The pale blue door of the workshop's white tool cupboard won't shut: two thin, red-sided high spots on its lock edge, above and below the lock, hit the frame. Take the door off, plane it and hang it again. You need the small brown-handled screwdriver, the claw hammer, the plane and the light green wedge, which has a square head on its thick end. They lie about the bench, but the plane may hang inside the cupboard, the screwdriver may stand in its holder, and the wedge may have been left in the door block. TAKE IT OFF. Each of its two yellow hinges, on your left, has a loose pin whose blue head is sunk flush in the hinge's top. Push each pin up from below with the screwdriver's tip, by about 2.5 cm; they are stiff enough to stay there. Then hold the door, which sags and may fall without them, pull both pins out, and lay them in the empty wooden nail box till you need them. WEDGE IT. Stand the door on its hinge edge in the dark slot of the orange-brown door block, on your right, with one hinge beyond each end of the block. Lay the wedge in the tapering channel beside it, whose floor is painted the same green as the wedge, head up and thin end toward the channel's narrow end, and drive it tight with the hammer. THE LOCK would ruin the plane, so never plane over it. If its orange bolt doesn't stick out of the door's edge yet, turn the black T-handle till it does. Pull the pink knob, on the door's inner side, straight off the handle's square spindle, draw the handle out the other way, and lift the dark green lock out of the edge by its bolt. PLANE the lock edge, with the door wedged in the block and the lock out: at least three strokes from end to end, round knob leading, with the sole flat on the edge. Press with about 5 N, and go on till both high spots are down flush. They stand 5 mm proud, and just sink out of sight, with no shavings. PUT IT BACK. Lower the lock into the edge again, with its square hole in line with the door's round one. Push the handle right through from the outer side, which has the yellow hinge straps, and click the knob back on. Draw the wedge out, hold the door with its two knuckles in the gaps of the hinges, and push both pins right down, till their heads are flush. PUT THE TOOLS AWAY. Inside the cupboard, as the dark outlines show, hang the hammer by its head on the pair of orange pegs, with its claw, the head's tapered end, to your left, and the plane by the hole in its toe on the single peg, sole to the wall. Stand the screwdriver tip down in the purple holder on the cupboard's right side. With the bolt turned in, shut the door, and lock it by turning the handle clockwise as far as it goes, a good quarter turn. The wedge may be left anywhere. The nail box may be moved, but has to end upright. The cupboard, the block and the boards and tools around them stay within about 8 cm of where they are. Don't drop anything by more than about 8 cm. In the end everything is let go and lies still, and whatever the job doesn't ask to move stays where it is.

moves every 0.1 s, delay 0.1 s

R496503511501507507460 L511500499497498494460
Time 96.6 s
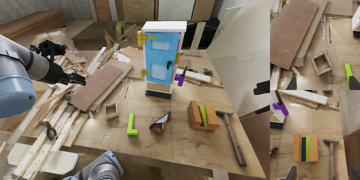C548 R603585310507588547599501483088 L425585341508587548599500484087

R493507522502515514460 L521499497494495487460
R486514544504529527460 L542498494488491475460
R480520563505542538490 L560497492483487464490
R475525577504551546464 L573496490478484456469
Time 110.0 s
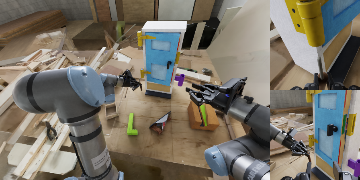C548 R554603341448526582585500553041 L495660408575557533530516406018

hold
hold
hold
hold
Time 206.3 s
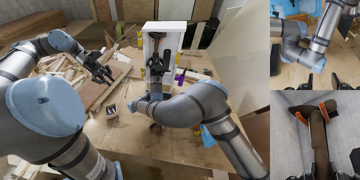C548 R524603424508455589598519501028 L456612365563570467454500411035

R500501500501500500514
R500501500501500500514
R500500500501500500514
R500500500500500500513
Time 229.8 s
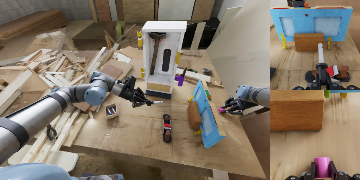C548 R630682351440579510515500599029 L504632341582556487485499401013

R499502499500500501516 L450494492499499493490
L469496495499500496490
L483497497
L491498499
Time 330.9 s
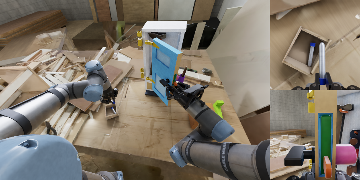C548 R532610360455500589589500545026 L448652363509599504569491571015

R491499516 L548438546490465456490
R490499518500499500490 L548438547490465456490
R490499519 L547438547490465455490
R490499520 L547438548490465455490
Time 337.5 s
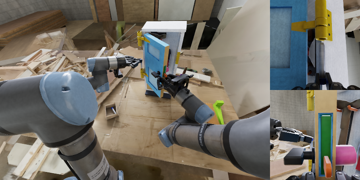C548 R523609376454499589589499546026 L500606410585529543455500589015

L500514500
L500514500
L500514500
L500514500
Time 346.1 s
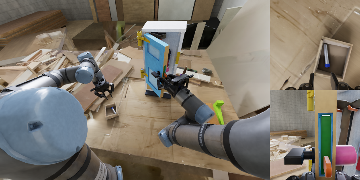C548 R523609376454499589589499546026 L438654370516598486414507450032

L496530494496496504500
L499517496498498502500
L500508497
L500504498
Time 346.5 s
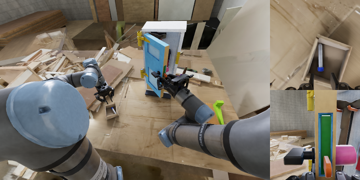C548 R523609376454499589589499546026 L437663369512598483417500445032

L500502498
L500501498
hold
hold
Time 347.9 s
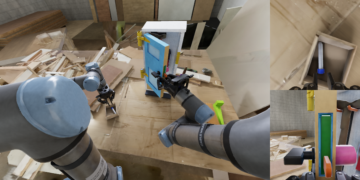C548 R523609376454499589589499546026 L436670369511598482417500445021

L499513500
L500516498
L501520497
L502524497
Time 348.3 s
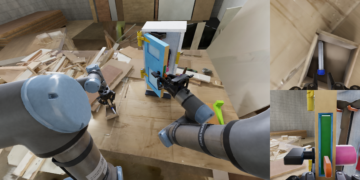C548 R523609376454499589589499546026 L436673369511598482417500445021

L502526496
L502524497
L502521497
L502515498
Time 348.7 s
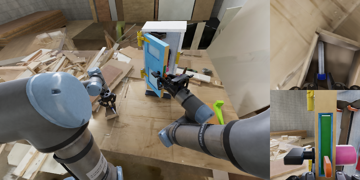C548 R523609376454499589589499546026 L437679368511598482417500445021

L501510499
L501506499
L501504500
L500502500
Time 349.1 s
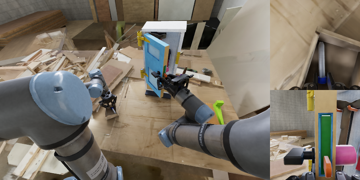C548 R523609376454499589589499546026 L437682368511598482417500445021

hold
hold
hold
hold
L500499500500500500479
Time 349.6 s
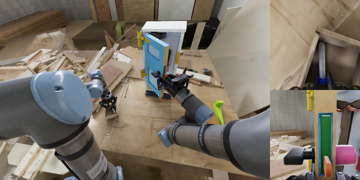C548 R523609376454499589589499546026 L437682368511598482417500445021

L500499500500500500479
L500499500500500500479
hold
L500499500501500500485
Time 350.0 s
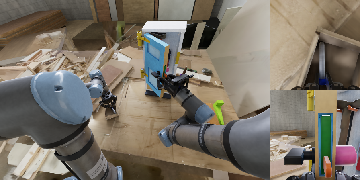C548 R523609376454499589589499546026 L437682367511598482417499445015

L500499501501500500485
L500500501501500500485
hold
hold
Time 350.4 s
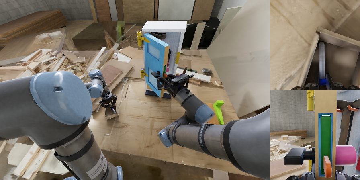C548 R523609376454499589589499546026 L437682368511598483417500445015

hold
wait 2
L499491501
L498482503
L496463506
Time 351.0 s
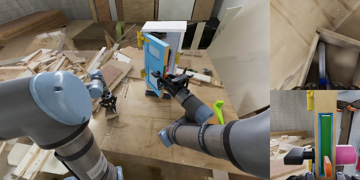C548 R523609376454499589589499546026 L437682368511598483417500445015

L495447510500501499490
L497436513502504497490
L501428514505506495490
L511422517510513490490
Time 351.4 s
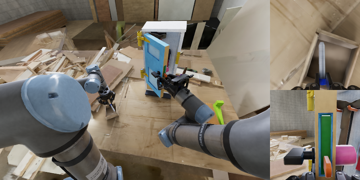C548 R523609376454499589589499546026 L436671370512598483416501446015

L519417518515518485490
L527413520519524481490
L532411521522527478490
L535410522524529476490
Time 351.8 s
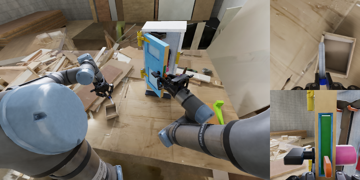C548 R523609376454499589589499546026 L440652374521597491411516458015

L537409522525530476490
L538409522527530477490
L538409522529530478490
L538409522531528480490
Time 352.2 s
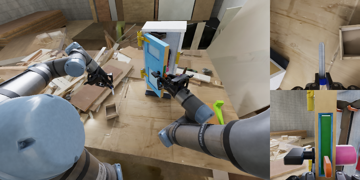C548 R523609376454499589589499546026 L448631379539592503409540486015

L538409522533527481490
L538408522535526482490
L538408522537525483490
L538408522538524483490
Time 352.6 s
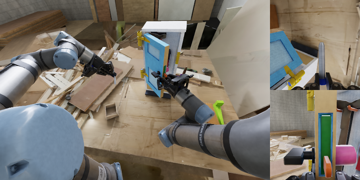C548 R523609376454499589589499546026 L458610385556581515417553519015

L538408522539523484490
L538408521540521486490
L538408521541519487490
L537407521542517488490
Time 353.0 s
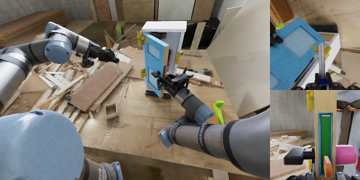C548 R523609376454499589589499546026 L467589390570566527432552551015

L537407521543515489490
L538407521544513490490
L538407520545512491490
L541410521545511491490
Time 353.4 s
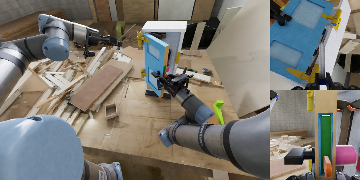C548 R523609376454499589589499546026 L475567396580547538444535575015

L544413522544511492490
L551433526535509493490
L558453529527507495490
L555474528517505497490
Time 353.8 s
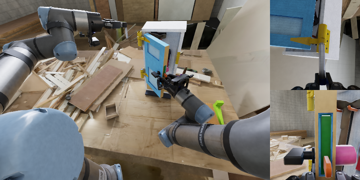C548 R523609376454499589589499546026 L485546403585527544452509587015

L550489526510503498490
L536496519505501499490
L524499512
L514500507
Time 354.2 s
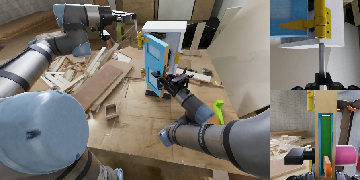C548 R523609376454499589589499546026 L497542409587521544455500589015

L507500503
L504500502
L502500501
hold
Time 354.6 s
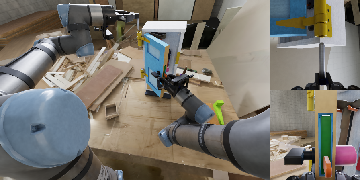C548 R523609376454499589589499546026 L499542410587520545454500589015

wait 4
L500504499
L500507499500500499490
L500507499
L500506499
L500508500
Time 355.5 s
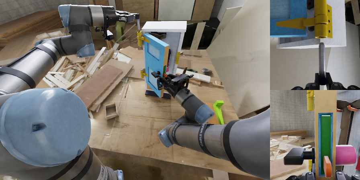C548 R523609376454499589589499546026 L500543410587520545454500589015

L500511500
L500513500
L500515500
L499516500
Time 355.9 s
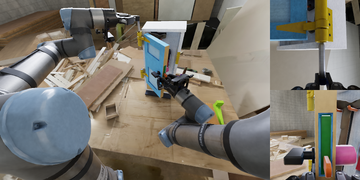C548 R523609376454499589589499546026 L500545410587519545454500589015

L499516500
L499513500
L499512500
L499511500
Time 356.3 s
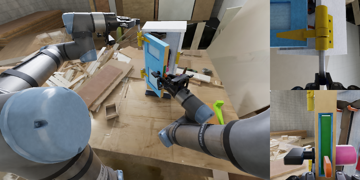C548 R523609376454499589589499546026 L500549410587519545454500589015

L500511500
L500511501
L500510501
L500509501
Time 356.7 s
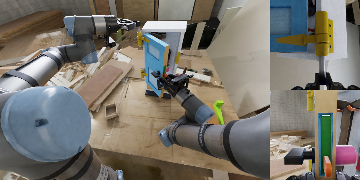C548 R523609376454499589589499546026 L500551410587519545454500589015

L499508500
L499508500
L500508500
L500508500
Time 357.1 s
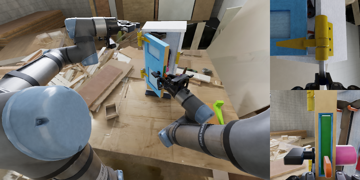C548 R523609376454499589589499546026 L500553410587519545454500589015

L500506500
L500505500
L500504500
L500504501
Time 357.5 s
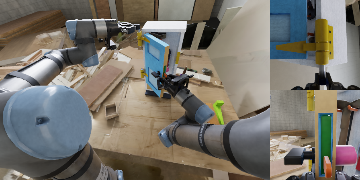C548 R523609376454499589589499546026 L500554410587519545454500589015

L500504501
L500505501
L500505500
L500505500
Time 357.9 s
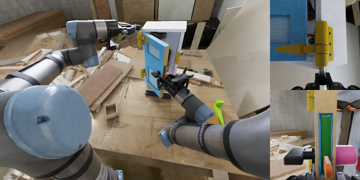C548 R523609376454499589589499546026 L500555410587519545454500589015

L500505500
L500505500
L500505500
L500504500
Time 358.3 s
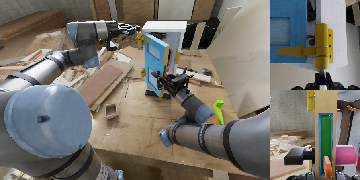C548 R523609376454499589589499546026 L500556410587519545454500589015

L500502500
L500501500
hold
hold
L500501500499500500514
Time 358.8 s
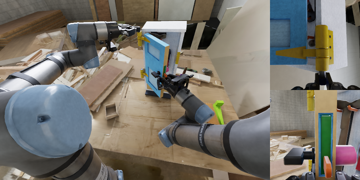C548 R523609376454499589589499546026 L500557410587519545454500589015

L500501500500500500509
L500500500500500500509
L500500500500500500509
L501486501500500501506
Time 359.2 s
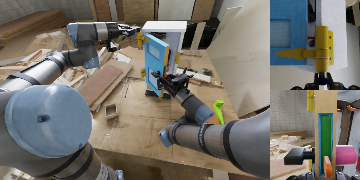C548 R523609376454499589589499546026 L500557410587520545454500589022

L502473501
L502473501
L502477500
L501485500500500501476
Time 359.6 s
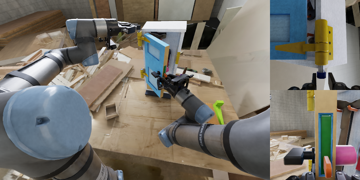C548 R523609376454499589589499546026 L500554410587520545454501589024

L501492500500500501476
L501495499500500501476
L500496499
L500500499501501500487
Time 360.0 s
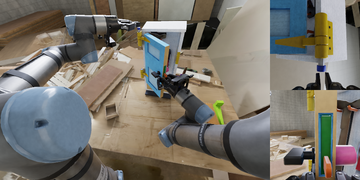C548 R523609376454499589589499546026 L500552410587521545454501589006

L500504499
L500511500
L500518500
L499522501
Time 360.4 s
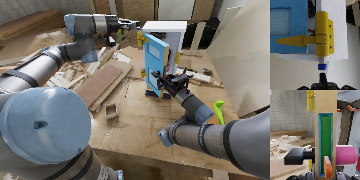C548 R523609376454499589589499546026 L500552410587521544455500589000

L499524501
L499521501
L499518501
L499513501
